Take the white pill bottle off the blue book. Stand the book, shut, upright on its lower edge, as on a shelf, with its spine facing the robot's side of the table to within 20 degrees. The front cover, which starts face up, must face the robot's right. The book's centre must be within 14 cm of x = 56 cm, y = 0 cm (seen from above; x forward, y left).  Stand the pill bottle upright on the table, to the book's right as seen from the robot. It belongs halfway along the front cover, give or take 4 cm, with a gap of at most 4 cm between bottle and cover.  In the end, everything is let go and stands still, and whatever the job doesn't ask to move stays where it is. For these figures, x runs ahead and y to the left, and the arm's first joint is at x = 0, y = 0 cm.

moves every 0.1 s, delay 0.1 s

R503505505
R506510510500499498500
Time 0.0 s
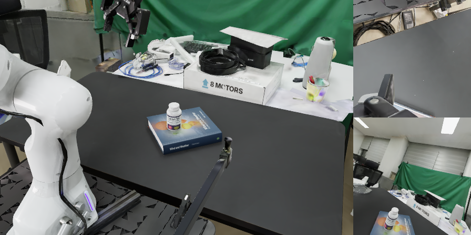C532 R460564446466594500430474566084e407504355

R515525523500498496500
R523538535500497493500
R531552547500496491500
R537562555499494489500
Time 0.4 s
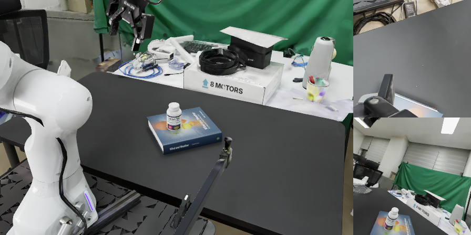C532 R464572454471596502429477566084e410501360

R541568559499494488500
R543570561498493488500
R544570561498493488500
R545569562498493488500
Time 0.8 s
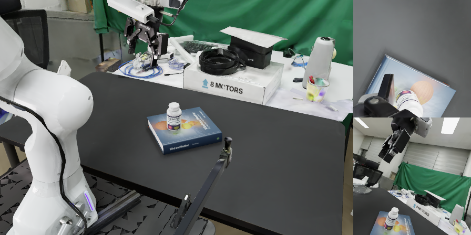C532 R475592471482598502424485563084e420495376

R545567563499493488500
R546565565499493488500
R543562562499494489500
R541561558499494490500
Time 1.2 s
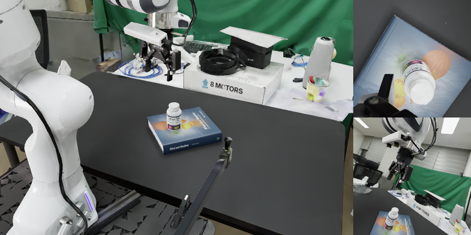C532 R487612488493600501420494560084e431493397

R534553548499496493500
R527546539499497495500
R520532528499498496500
R515520521499498497500
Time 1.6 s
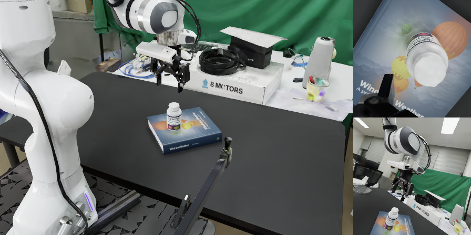C532 R494628498498600500418498558084e440496414

R511509514
R508501510
R506497508
R505496506
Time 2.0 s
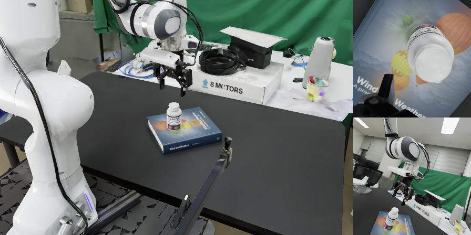C532 R495631501498600499418499557084e442498419

R504497505
R504497505
R503498504
R502499503
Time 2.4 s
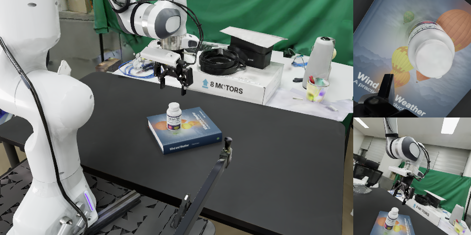C532 R496630501499600500417500556084e442498419

R501500502
hold
hold
hold
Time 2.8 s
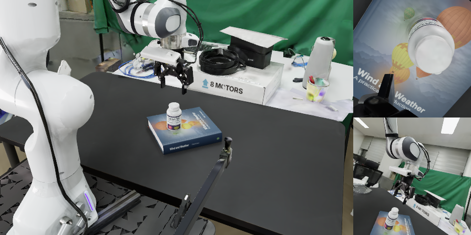C532 R496630502500600500417500556084e442498419

hold
hold
hold
R501506498
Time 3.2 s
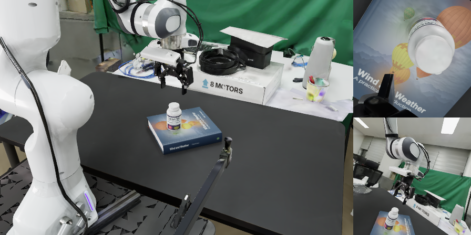C532 R496630502500600500417500556084e443499420

R501512497
R501525495
R501535492
R500546491
R500552491
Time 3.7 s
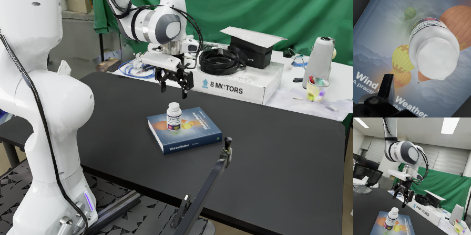C532 R497638502501600499417501556084e445501424

R500550493
R500546495
R500534497
R499523498
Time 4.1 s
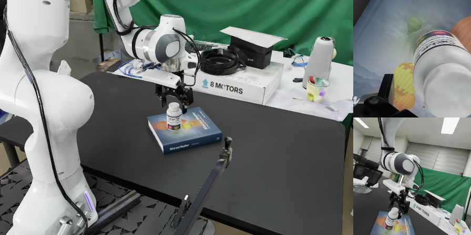C532 R497652500502600498417502556084e448505431

R499511499
R499503500
R499499501502500502460
R499498501502500502460
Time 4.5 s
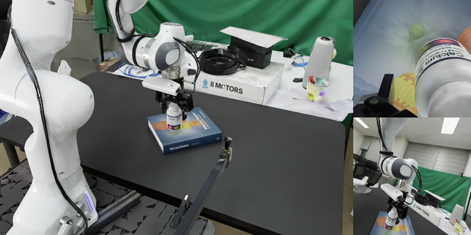C532 R497655500502600498418502557081e450507433

R499498500502500502460
R500498499501499501460
R500498498501499501460
R500499498500499500460
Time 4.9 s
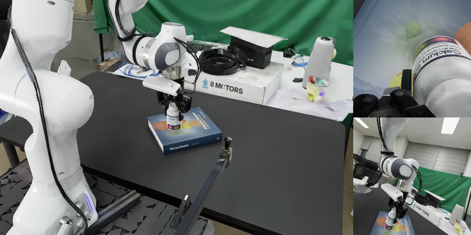C532 R497655500500600500418500557056e450507433

R500499498500500500460
R499499498500500500460
R499499498
R499499498
R499499498
R499499498
R499499498
R499499498
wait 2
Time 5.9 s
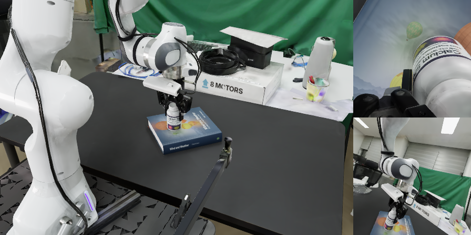C532 R497655500500600500417500556056e450507433

hold
hold
hold
hold
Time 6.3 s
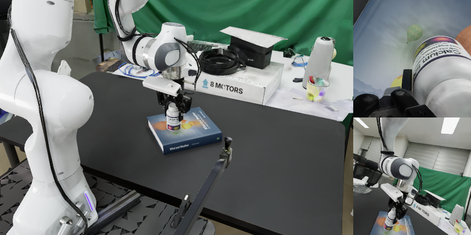C532 R497655500500600500417500556056e450507432

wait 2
R500496501
R500492501
R501482500
R500473498
R504469487
R509468475
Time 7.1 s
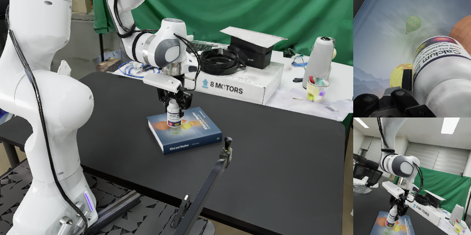C532 R497650501501600502417499556056e449505429

R519476454
R527485438
R533495424
R535501418
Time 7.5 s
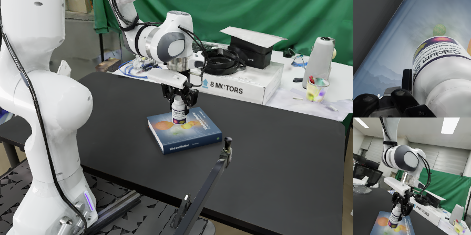C532 R505644487500600501418500557056e448501421

R533507424
R530511432
R523520450
R517529464
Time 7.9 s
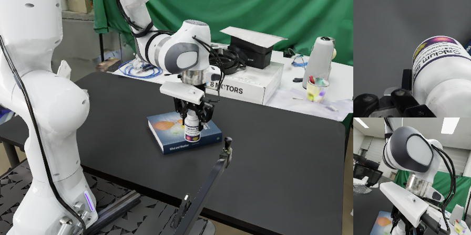C532 R514647465500600500418500557056e450499416

R510536481
R508543491
R506543497
R506540501
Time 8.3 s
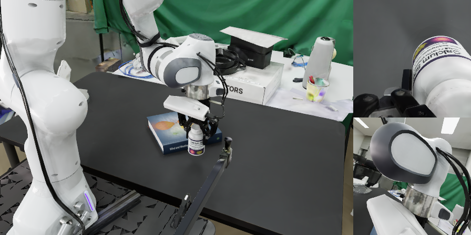C532 R515655459500600501417500556056e454501418

R507533502
R508526504
R509521505
R510517506
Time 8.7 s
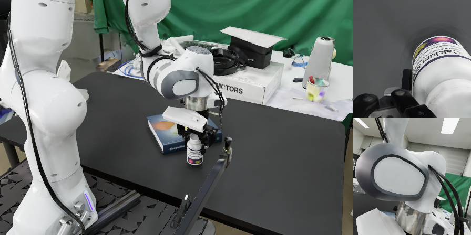C532 R515663458500600500417500556056e458505422

R509514506
R509512505
R508511505
R508510505
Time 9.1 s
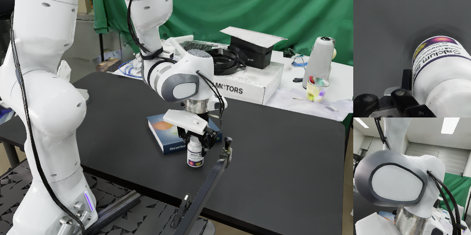C532 R515664458500600500417500556056e460506423

R508508505500500500529
R508507504500500500529
R508507504500501500529
R507507504500501500522
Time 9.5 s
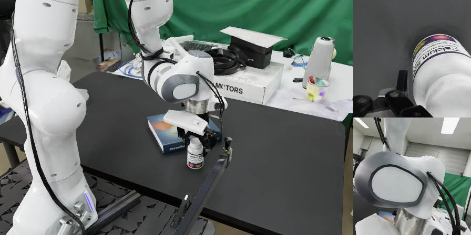C532 R515664459500600500417500556071e460506424

R507507504500501500513
R506508504500500500505
R506508503
R504507502
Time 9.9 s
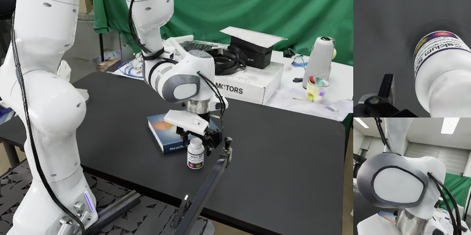C532 R516665459500600501417500556084e461507424

R503505501
R501502501
hold
R499498500
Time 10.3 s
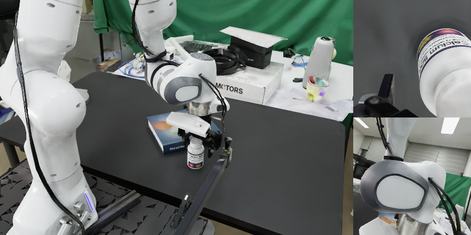C532 R517667460500600500417500556084e462508425

R499498500
R499498499
R499498499
R499498499
R499498499
R499498499
R499498499
R499498499
R499498499
R499498499
R499498499
R498498499
R498499499
R498499499
hold
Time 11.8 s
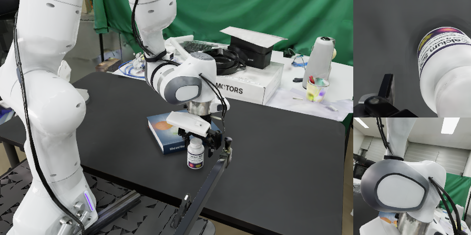C532 R517666460500600500417500556084e462508425

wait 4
R500495500
R500489500
R500472500
R499458499
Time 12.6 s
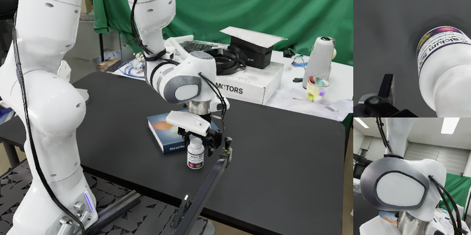C532 R518664460501600501417500556084e460506423

R493446502496501500500
R486439506494503499500
R469450518488506496500
R455463527483508493500
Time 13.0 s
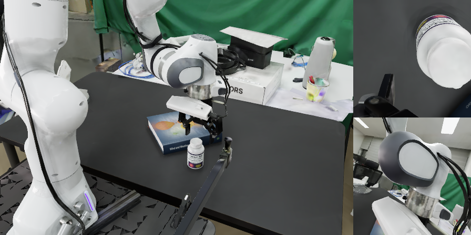C532 R516649462502600497417503556084e451501418

R440482539476511490500
R433496547472513487500
R435505552469515485500
R440510557468515484500
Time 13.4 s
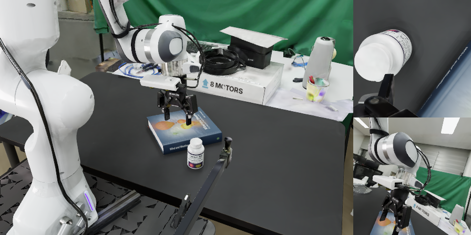C532 R493644474507596474424522561084e442499421

R453521554472513484500
R464531551475511485500
R479540539482508488500
R490544530487506491500
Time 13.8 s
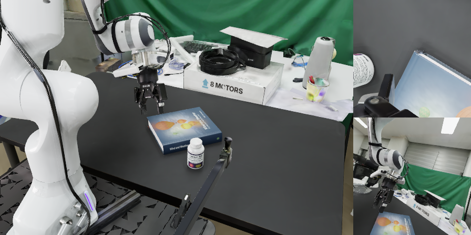C532 R475648488513587452433544560084e439507436

R499538521491504493500
R502529514494504495500
R504517510496503495500
R504509508497503496500
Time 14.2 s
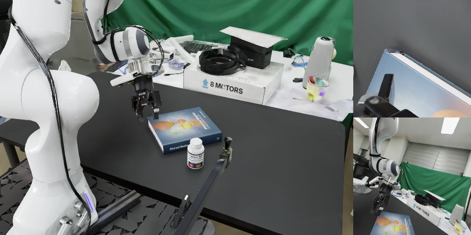C532 R474657492514584447434548558084e439514447

R503504506497503496500
R503503505497503496500
R502504504497503496500
R502504504498503496500
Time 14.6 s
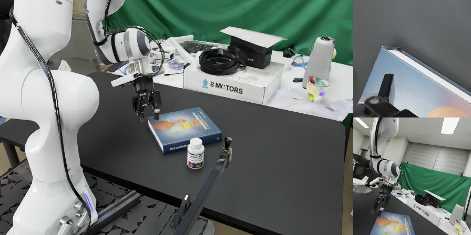C532 R474657493515583447435549558084e439516448

R502505503498502497500
R502504502498501497500
R502502501
R503500501
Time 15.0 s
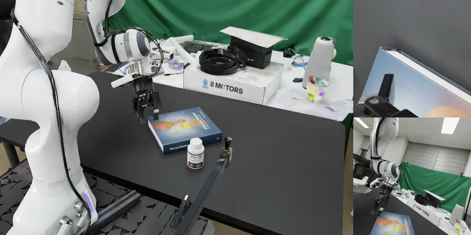C532 R474659493515582445438552559084e439517450

R503499500
R504498499
R503498498
R502498498
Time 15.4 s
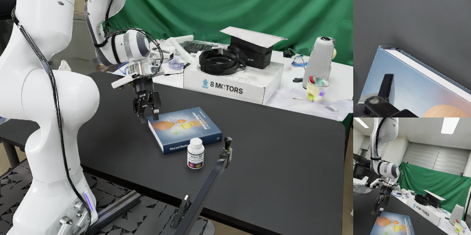C532 R474659494516582444438552559084e439518450

R501498499
hold
R499499499
R499499499
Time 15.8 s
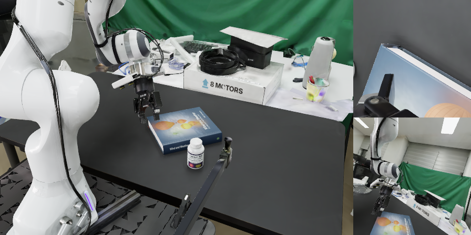C532 R475659494517581444438553558084e439518451

R499499499
R499499499
R499499499
R499499499
R499499499
R499499499
R499499499
R500504500
R500510501
R500522504
R501533507
R505537510
R508538513
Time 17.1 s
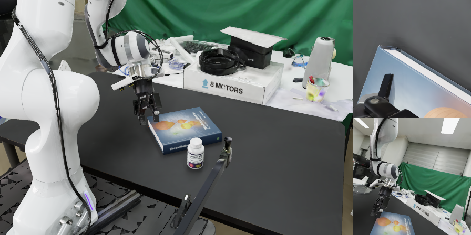C532 R474662493516581444438553558084e439520452

R515529517
R520521519
R523513519
R525509518
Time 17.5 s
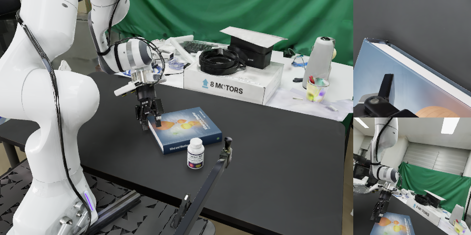C532 R477667495517581444439553558084e440524455

R522499514
R520490511501498501500
R522480510
R525471509502498499500
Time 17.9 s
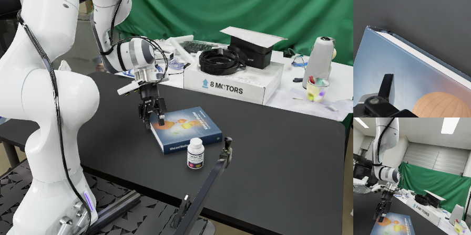C532 R479666496517581444438553558084e440523455

R528465508503497497500
R530464506504495495500
R528471507507492490500
R524479508509489486500
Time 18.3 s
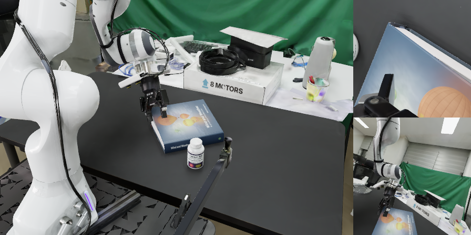C532 R483657498522581446437554556084e439519451

R521487511512482480500
R518493513514477475500
R514495513516473473487
R509494512516471473487
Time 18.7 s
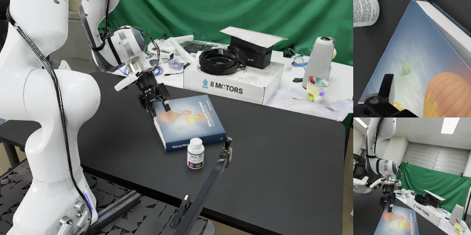C532 R487654501551577462439563548082e433514447

R507495506516470474476
R507495499516470474485
R506500492515470475473
R503503487514470476481
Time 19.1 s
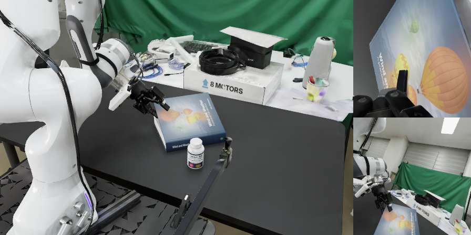C532 R488652503580560496446575539054e424512445

R502507484514470476475
R504508484513470474484
R504509487511475477486
R504511490509479480494
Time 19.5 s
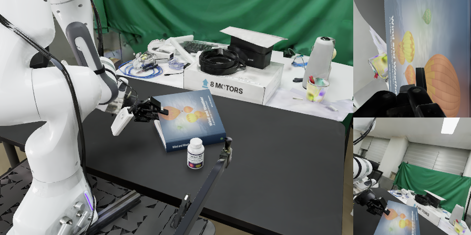C532 R489652498588537529454582533029e416515447

R503510496506487487500
R502509499503493493500
R502507501501497497470
R503505502500499498470
